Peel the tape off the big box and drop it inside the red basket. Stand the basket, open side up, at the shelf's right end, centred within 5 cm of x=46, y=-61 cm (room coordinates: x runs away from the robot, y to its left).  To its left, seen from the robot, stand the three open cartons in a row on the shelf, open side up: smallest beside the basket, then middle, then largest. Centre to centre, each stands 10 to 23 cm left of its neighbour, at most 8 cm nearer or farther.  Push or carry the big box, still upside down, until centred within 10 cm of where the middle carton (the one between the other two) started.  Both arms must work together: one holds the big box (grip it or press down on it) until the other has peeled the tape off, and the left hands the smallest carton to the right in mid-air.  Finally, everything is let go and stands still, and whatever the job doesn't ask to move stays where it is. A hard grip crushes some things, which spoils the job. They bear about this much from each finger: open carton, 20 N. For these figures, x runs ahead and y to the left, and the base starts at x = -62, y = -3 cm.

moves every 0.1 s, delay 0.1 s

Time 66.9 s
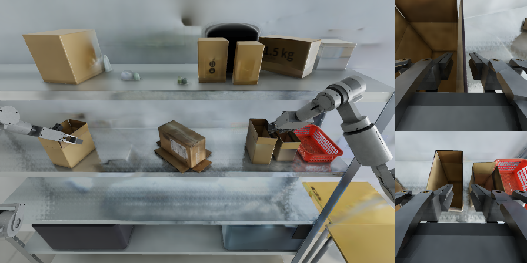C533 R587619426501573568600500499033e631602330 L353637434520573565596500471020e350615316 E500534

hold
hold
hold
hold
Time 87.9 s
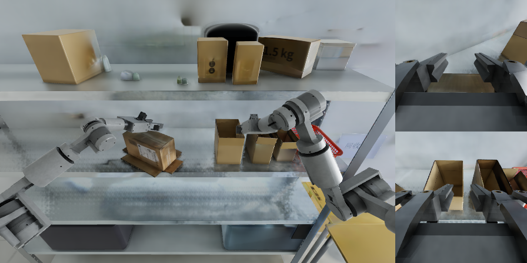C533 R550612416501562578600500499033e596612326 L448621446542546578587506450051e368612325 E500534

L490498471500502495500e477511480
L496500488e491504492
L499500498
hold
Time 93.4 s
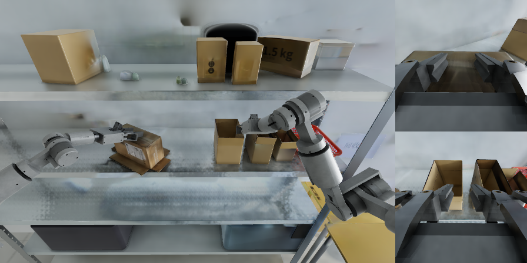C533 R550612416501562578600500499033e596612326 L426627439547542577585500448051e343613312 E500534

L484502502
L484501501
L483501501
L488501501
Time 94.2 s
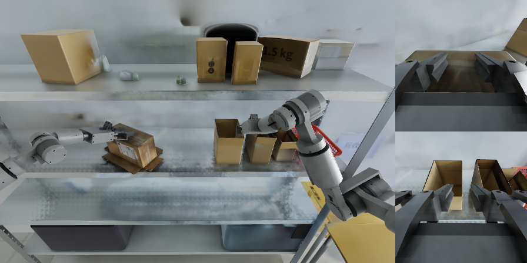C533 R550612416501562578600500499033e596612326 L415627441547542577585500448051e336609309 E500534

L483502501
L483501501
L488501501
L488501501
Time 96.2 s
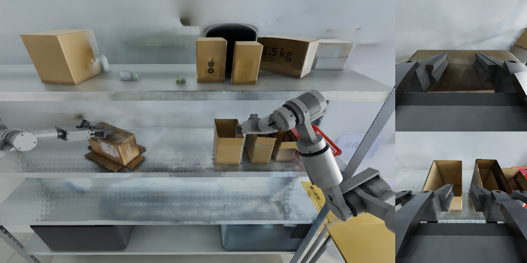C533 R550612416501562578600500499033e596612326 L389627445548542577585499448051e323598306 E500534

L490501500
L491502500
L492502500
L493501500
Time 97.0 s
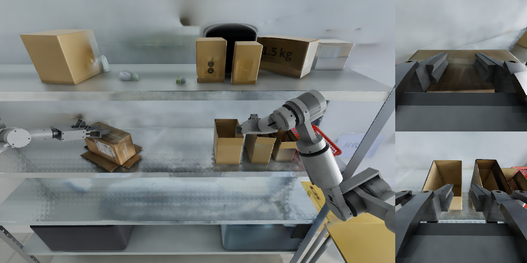C533 R550612416501562578600500499033e596612326 L384627446548542577585499448051e322596305 E500534

L495501500
L495502499
L495502499
L494501500
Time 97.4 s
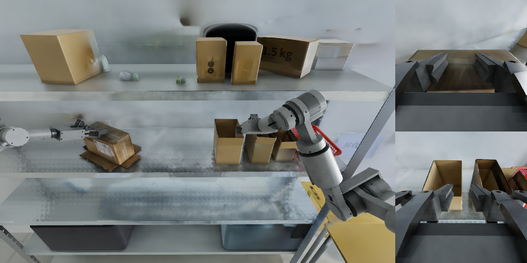C533 R550612416501562578600500499033e596612326 L383627446548542577585499448051e322596305 E500534

L494502500
L495502499
L495501499
L495502499
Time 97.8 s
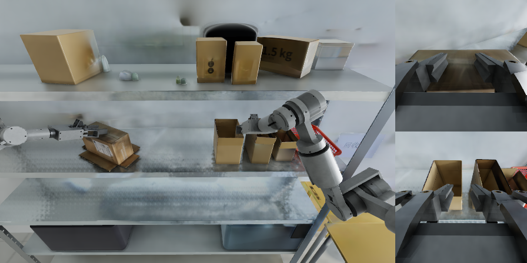C533 R550612416501562578600500499033e596612326 L381627446548542577585499448052e321596305 E500534

L495502499
L496501499
L497502499
L498502499
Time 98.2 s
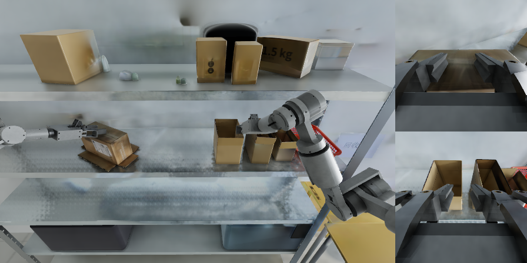C533 R550612416501562578600500499033e596612326 L380627446548542577585499448052e321596305 E500534

L499502499
hold
L498501499
L498502499
L498502499
hold
L499501499
hold
L498502499
L498502499
L499501499
L501498494499501501500e498499497
L506488479499502500500e492500487
L509475463e484500475
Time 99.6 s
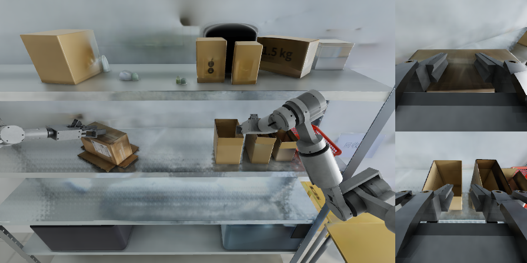C533 R550612416501562578600500499033e596612326 L380627444548544576585499447052e320596303 E500534

L508464454e481498469
L503458453e481496468
L501462459501499501500e484495473
L499475473e490496482
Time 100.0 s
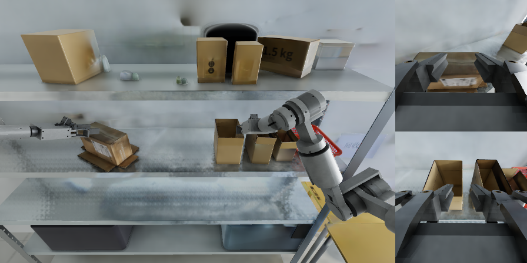C533 R550612416501562578600500499033e596612326 L383613425549544575585497447052e313595293 E500534

L498491489e496498492
L499498498
hold
hold
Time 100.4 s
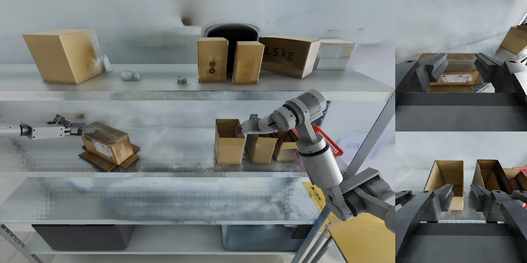C533 R550612416501562578600500499033e596612326 L383608421548544576585498447052e311595289 E500534

hold
hold
hold
hold
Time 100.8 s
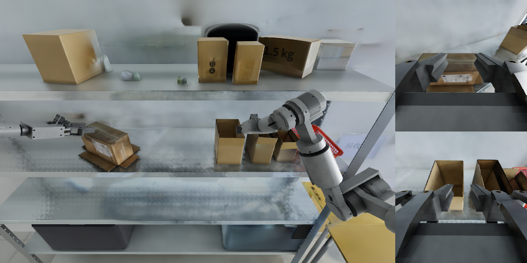C533 R550612416501562578600500499033e596612326 L383609421548544576585498447052e311595289 E500534

hold
hold
hold
hold
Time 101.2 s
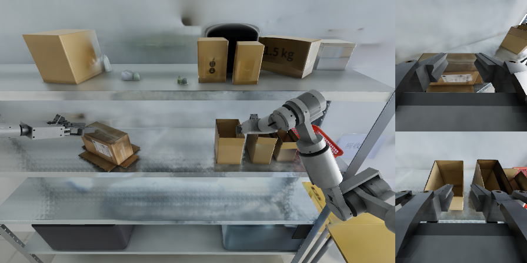C533 R550612416501562578600500499033e596612326 L383608421548544576585498447052e311595289 E500534

hold
hold
hold
hold
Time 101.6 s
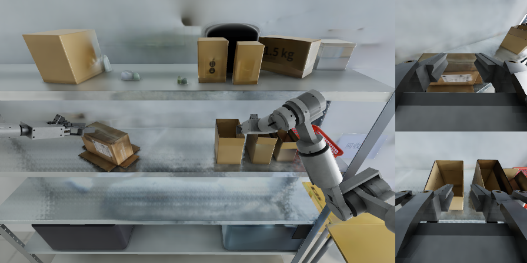C533 R550612416501562578600500499033e596612326 L383608421548544576585498447052e311595289 E500534

done
